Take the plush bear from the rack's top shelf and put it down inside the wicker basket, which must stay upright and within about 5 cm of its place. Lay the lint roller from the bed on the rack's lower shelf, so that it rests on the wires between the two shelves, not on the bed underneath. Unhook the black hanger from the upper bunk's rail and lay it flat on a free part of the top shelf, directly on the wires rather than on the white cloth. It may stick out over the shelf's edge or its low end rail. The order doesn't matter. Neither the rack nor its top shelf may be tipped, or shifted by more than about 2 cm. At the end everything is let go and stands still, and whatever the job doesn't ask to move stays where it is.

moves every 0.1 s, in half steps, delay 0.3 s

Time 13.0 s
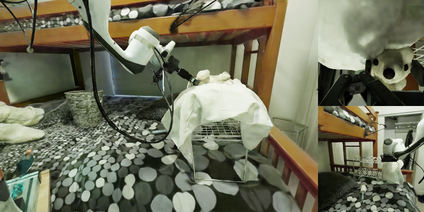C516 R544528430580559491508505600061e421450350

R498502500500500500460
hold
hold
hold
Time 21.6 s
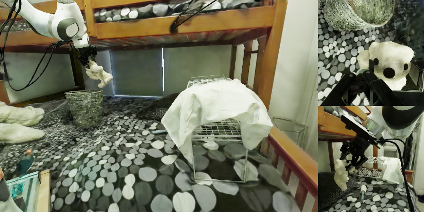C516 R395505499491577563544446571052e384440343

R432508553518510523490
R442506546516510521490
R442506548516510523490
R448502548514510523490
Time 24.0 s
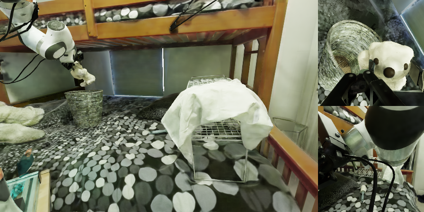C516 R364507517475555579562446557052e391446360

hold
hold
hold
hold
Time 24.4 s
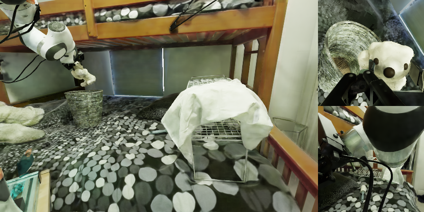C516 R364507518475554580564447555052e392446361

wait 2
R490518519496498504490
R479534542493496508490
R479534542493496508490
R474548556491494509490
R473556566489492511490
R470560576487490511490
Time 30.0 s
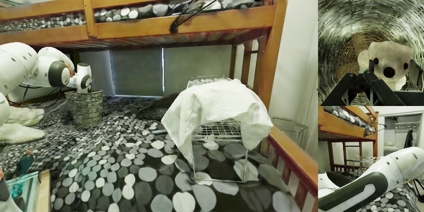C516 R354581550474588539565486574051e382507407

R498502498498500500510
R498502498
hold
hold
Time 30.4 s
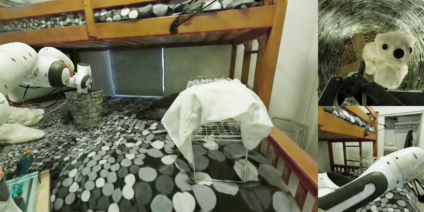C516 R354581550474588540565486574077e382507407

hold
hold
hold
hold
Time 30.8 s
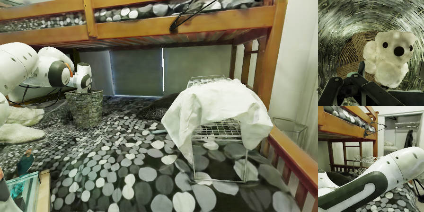C516 R354581550474588539565487575078e382507407

hold
R498468502504498500500
R500434504508498501500
R506390498514496501500
R515356493518494501500
R530342472520490500500
R542342453520486496500
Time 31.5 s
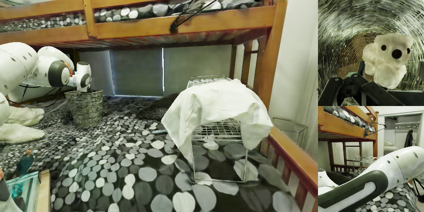C516 R354577551474588540565485574078e383505406

R557354432519484491500
R567366415519482489500
R578382398519482485500
R587394386519482485500
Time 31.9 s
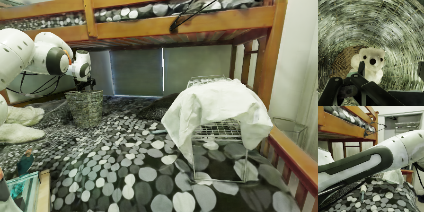C516 R356557553472583549564479573078e385494403

R592410375517482485500
R594422371517482483500
R573452387513486485500
R550478406509492489500
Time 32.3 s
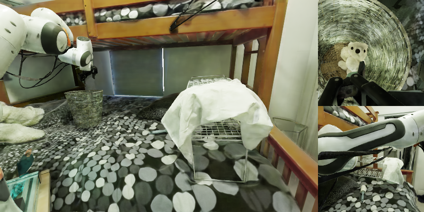C516 R368533546472577557557466575078e394473392

R526498428505494490500
R514506443505496492500
R514504453504496494500
R517500457506496494500
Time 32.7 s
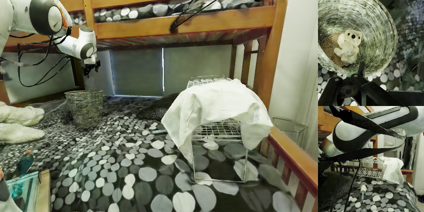C516 R379523537472575560551459576078e400461381

R519498459504498496500
R517500463504498496500
R511502467
R506506470
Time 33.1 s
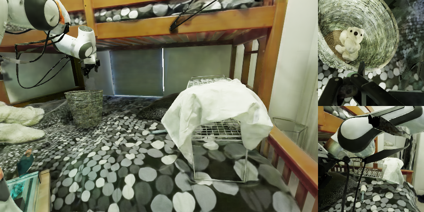C516 R380523533472575560549458576078e400458378

R506506472
R506506472
R508506475
R506508472
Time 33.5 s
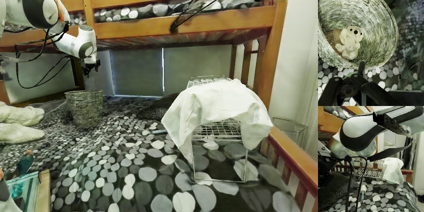C516 R381522532472575560549457576078e400457376

R502516474
R498520480
R497518490
R496512498
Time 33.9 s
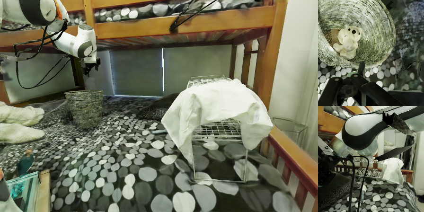C516 R382521530472573562548455575078e400456375

R498504502
R500500506
R500498506
R500498506
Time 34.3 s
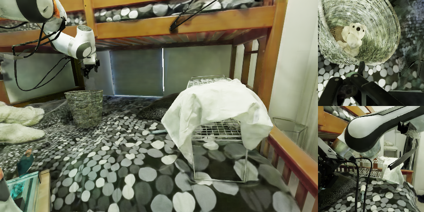C516 R382523528473574561548455576078e399455373

R500498506
R500498506
R500498506
R500498506
R500498506
R500498506
R500500504
R500502504
R500504504
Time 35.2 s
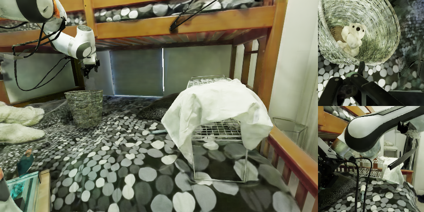C516 R382523528473574561548455576078e399455373

R498504504
hold
hold
hold
hold
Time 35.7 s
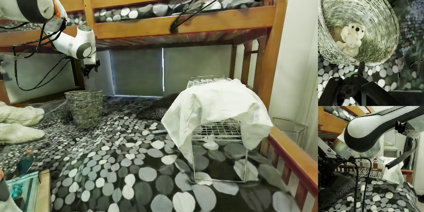C516 R382523528473574561548455576078e400455374

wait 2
R504506498498500498500e498500500
R516522497496500494500e502504504
R534546497491500487500e505510510
R559576495488498479500e508518521
R583606490482498471500e512526529
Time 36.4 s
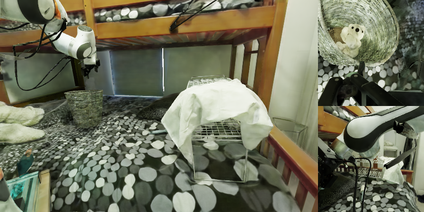C516 R382523529472574561548455576078e400456374

R601628488477500464500e513534537
R616648481473500458500e515540543
R630660474470498453500e514548547
R645668465466498447500e512552551
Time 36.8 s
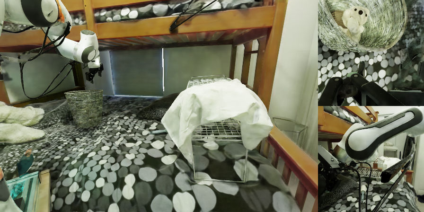C516 R390534527480580556541455579078e401458377

R658670456464496443500e510556551
R669666447463496437500e508560553
R677658440463494435500e506562551
R682644434463492433500e502564548
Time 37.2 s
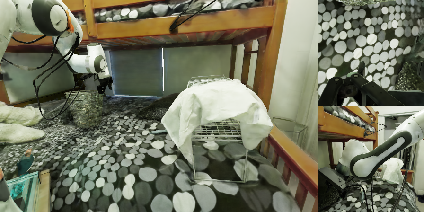C516 R411559522500591542529460587078e404464383

R684626430463490431500e500564546
R680606432465490431500e497562542
R672584435467488431500e495560540
R659562442471486436500e493556536
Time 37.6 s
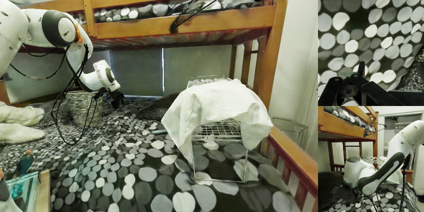C516 R437585511529593524512471595078e406473390

R644542451475486440500e492550531
R625524462478486446500e490544525
R604512472482488452500e490538521
R580502482487490463500e491530517
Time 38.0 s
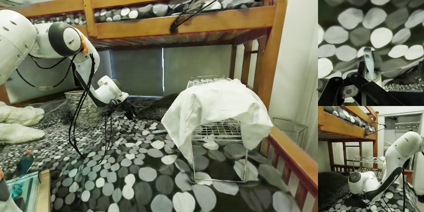C516 R463600499557582512498487599078e407482395

R553496490492492473500e491520511
R530492496495494484500e491510507
R516490499499498488500
R510490501501500492500
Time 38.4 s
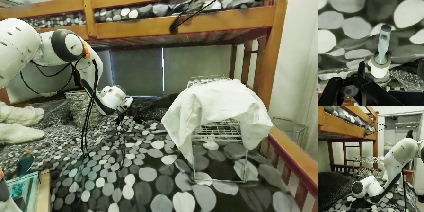C516 R478603494572569508490498600078e407487398

R508492501500500494500
R508494499
R508494497
R508496497
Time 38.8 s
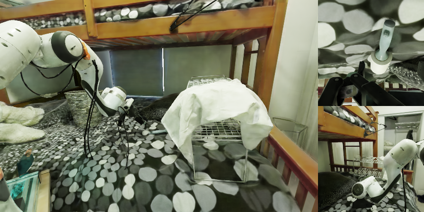C516 R480603494574566508489500599078e406488399

R504498498
hold
hold
hold
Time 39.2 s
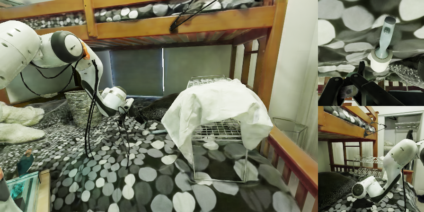C516 R481602494576565508489500599078e406489399

hold
hold
R516520501500500500477
R534540507500500500477
R551560510500500500481
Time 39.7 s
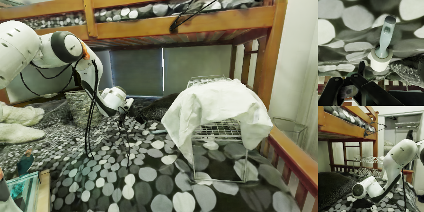C516 R481602494576564508489500599078e406489399

R563576517500500500491
R557572520
R554570524
R552566526504496504500
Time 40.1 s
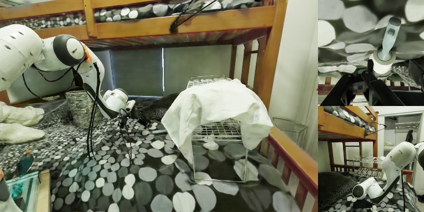C516 R485606493577563507490501599055e407493400

R546558528504494506500
R542552525502494506500
R530536522502494506500
R519522520500494506500
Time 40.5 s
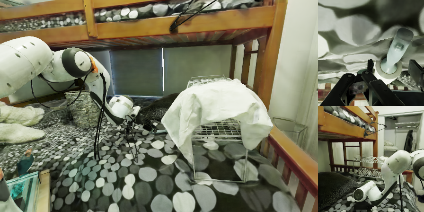C516 R493616494578563506492501600055e411503402

R507512517500494506460
R503508514500494506460
R501506512500496506460
R501506510499496508460
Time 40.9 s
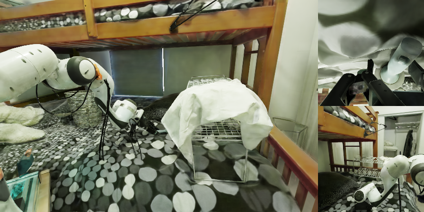C516 R497621495578562507491501600053e413510402

R502508506499496508468
R502508502500498506476
R500508500500500504476
R496508500500500504476
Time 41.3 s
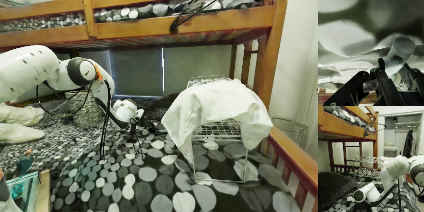C516 R497621496578562508490501599024e414511402

R494508500
R494508500
R494508500
R494506500
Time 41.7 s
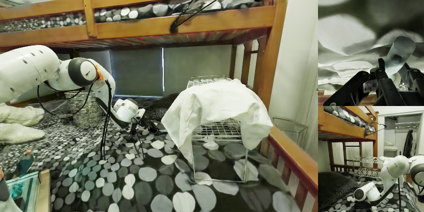C516 R498621497577564508489501599024e415511402

R496476500
R496444500
R496426500
R496408496
R499418488
R500436480
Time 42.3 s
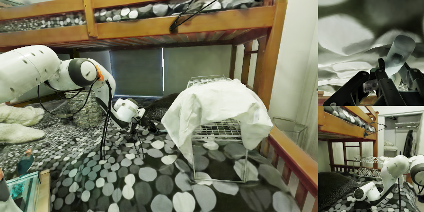C516 R498620497576565509488500599024e415510402

R500456476
R500468476
R500472478
R500470480
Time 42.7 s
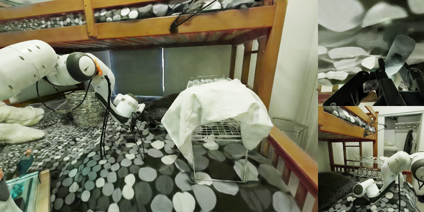C516 R498613499575565510487499599024e415506401

R499470482
R499476484
R499486486
R499496490
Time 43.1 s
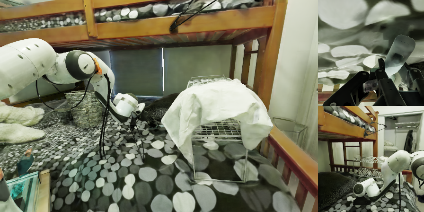C516 R497612499575565510488499599024e415504401

R500502494
hold
R502500504
R504498506
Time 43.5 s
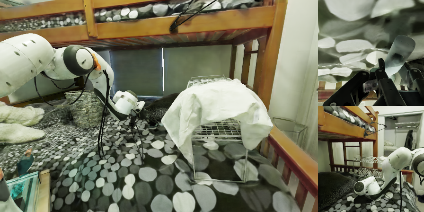C516 R497609496575566508489500599024e414500400

R506498506
R506500506
R508500507
R506500506
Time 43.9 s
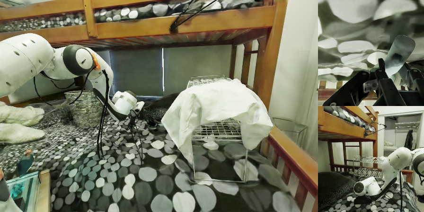C516 R497609496575565508489501599024e414500400

R506500506
R504502506
R502504504
R502506504
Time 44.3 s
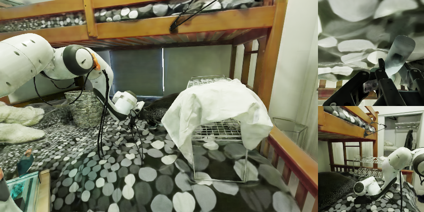C516 R497609496576565508488502599024e414500400

R502506502
R502506502
hold
hold
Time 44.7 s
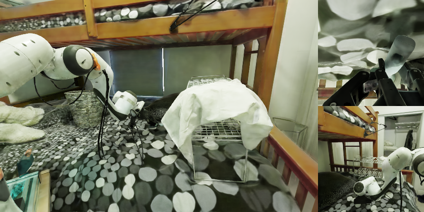C516 R497608496576565508489501599024e414500400

hold
hold
hold
R498468494502506498490
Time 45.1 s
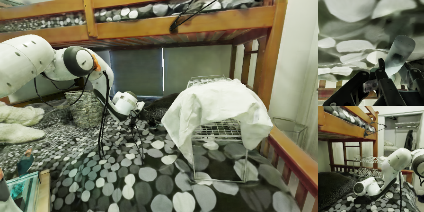C516 R497609496576565508489501599024e414501400

R497436490502510498490
R495392482502516496490
R492358473502522496490
R495344458502526498490
R499344442502528502490
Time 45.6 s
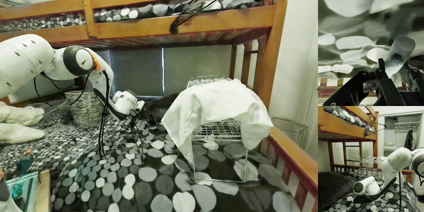C516 R499606497577563507491500600024e413499400

R530372426500526504490
R559400414498524506490
R577446416495518508490
R582480422495514508490
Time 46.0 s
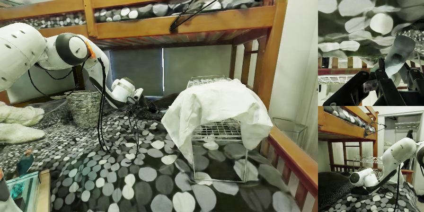C516 R502583496581558501502495600024e411490397

R580502432495510510490
R550510456495506510490
R549512468497504510490
R556512476497502508490
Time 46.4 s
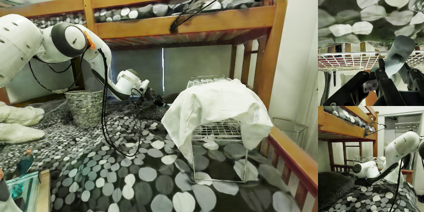C516 R515571486582557493513494599024e414484394

R570514475499502508490
R560514483499500508490
R566516483499500508490
R572516484499500508490
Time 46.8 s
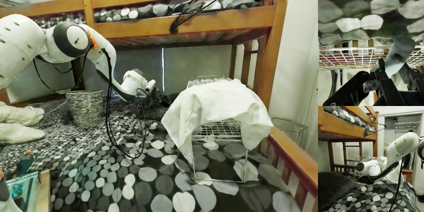C516 R524571480582557488517495598024e418485392

R580516480500502506490
R565514487500500506490
R567518489502500506490
R563520491501500508490
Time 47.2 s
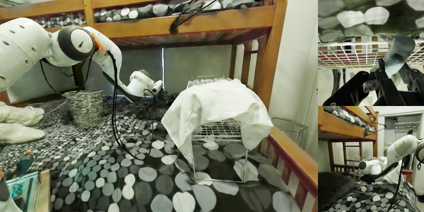C516 R535572475581556486520495598024e423488392

R563520493501498508490
R548518496499498508490
R542520499500496506490
R536522503500496506490
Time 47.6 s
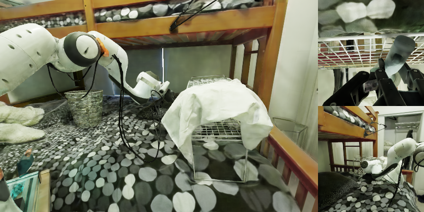C516 R545573471581556484523495597024e427493391

R532522504501496508490
R530522504501496508490
R524516504501496508490
R522516504501496508490
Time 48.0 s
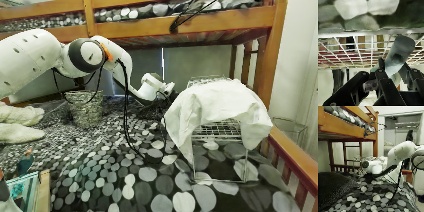C516 R551575470581556483523495597024e431498391

R520516504501496508490
R520516504501496508490
R520518504501496508490
R518516503501494508490
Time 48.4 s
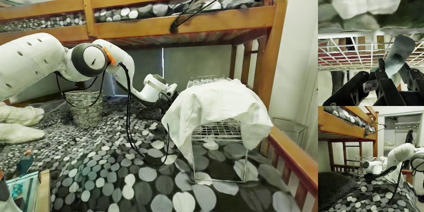C516 R554576469581556483524495597024e432501390

R512514505501494508490
R508512505501496508490
R506508504501496508534
R504508504499496508534
